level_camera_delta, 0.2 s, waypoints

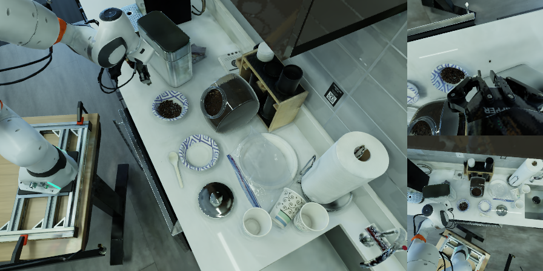R -230 903 736, 14 99 8, -25 -4 97, 29. Camera 988, 0 89 46, 100 0 0

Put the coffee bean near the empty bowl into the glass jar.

R494514516495506506499
